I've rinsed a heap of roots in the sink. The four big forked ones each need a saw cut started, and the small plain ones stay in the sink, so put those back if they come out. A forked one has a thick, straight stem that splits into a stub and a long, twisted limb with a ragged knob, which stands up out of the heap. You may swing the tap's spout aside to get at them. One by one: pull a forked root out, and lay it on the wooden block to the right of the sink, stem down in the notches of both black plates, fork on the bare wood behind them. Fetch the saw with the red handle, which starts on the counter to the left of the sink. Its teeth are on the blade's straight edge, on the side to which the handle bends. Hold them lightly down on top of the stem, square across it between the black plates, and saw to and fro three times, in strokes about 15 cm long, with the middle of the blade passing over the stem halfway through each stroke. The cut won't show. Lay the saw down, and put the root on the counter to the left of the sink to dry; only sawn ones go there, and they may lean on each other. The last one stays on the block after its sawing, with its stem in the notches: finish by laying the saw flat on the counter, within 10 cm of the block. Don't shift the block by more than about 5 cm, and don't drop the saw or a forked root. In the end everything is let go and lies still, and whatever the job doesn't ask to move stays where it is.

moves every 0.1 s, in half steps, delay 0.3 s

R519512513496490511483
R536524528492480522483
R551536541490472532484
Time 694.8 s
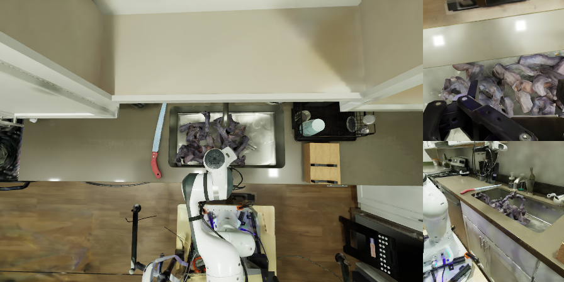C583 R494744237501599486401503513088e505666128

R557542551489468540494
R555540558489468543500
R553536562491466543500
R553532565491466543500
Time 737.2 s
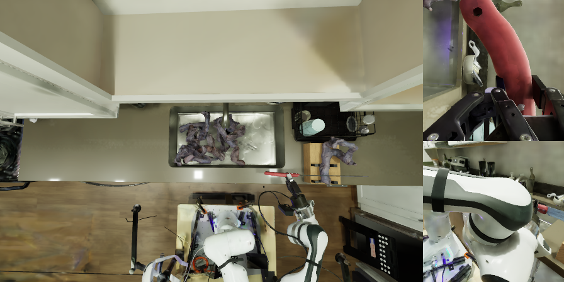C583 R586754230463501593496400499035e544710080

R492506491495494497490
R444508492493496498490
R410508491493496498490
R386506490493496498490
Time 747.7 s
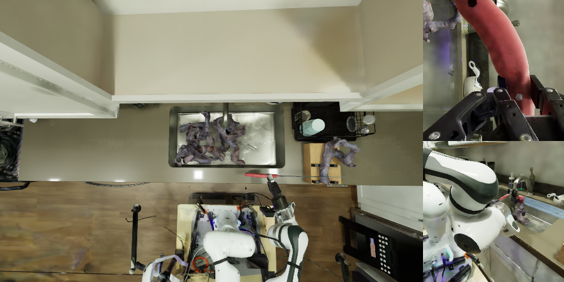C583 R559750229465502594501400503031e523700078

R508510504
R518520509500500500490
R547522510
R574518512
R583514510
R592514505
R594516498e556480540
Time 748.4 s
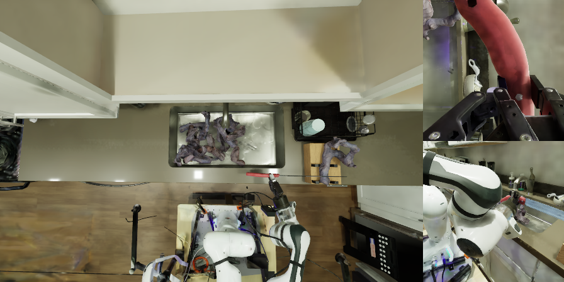C583 R563752230465501594502400501031e527700079

R593516494494496499490e552484538
R595516492494496499490
R596518494493496501490
R593516494494496502490
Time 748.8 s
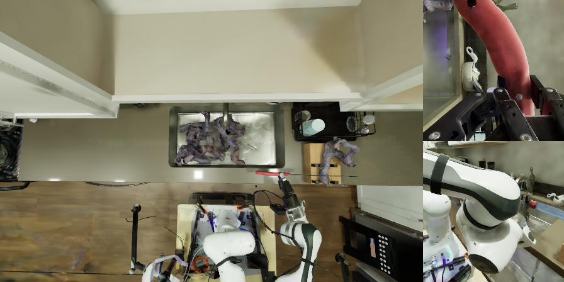C583 R576752231466499594502400500031e536699083

R593514494493498504490
R593514491493498504490
R547512488491498505490
R499512483491498505490
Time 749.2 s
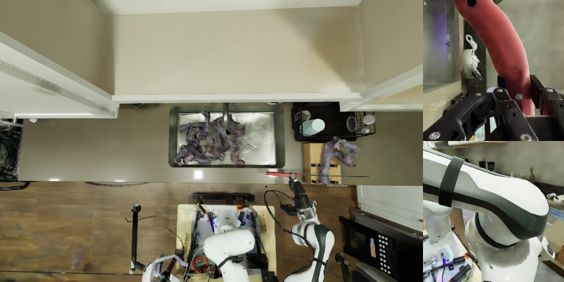C583 R590753231466499594501400499031e544699087

R448512483491498505490
R414512483491496505490
R394514484491498505490
R382512485491498505490
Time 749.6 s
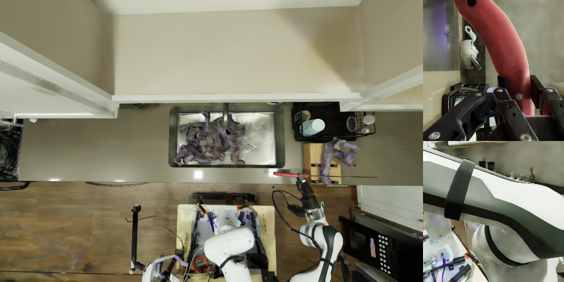C583 R598752230466498594501400498031e547700089

R382512491491500502490
R387512494491502502490
R388510496491504502490
R388508496493504501490
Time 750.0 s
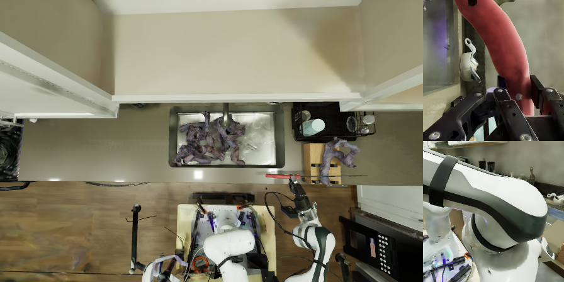C583 R586751228463498593502400499031e541698086

R392504495494504499490
R401504499496506501490
R412500502497506500490
R459504510498506501490
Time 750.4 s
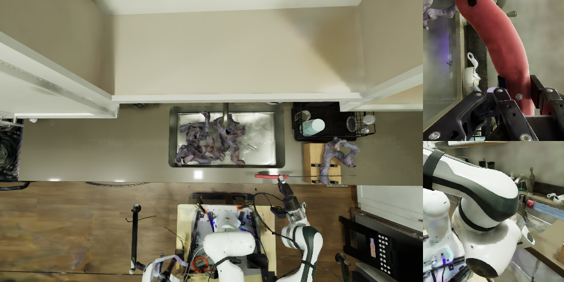C583 R571751228462500593502400501031e531696083

R501508514e513502503
R545510515e542496517
R575514513
R591516513
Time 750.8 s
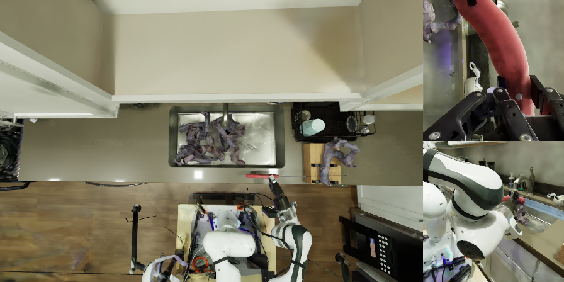C583 R561752229463501593502400502031e525696082

R600516509
R599516504
R597516498
R594516495494498499490
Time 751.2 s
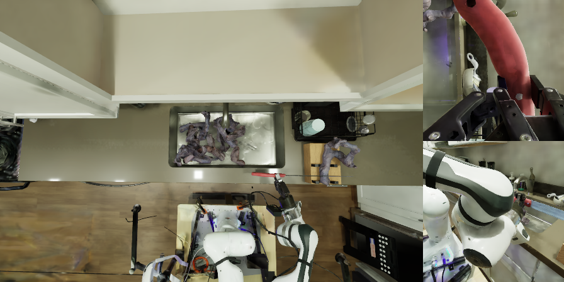C583 R571752230465499594503400500031e532696084

R596516494493496501490
R593516494493496501490
R585514493493496504490
R575514490493496504490
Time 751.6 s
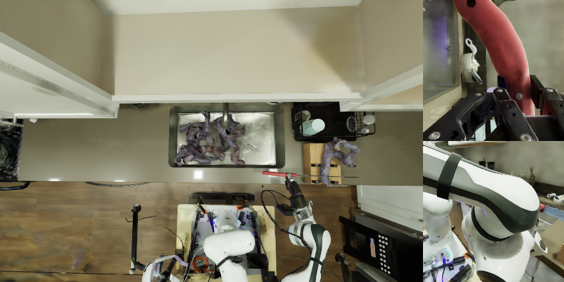C583 R586752231466499594502400499031e541696088

R528512487493496504490
R486510486491498505490
R442510486491498505490
R411510483491498505490
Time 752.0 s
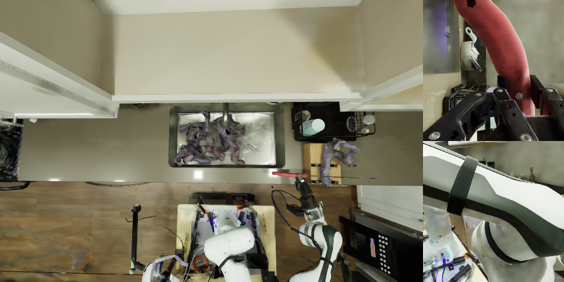C583 R598753230466498594501400499031e547697091

R394512484491498505490
R386512487491500505490
R386512490493502504490
R388512496493504504490
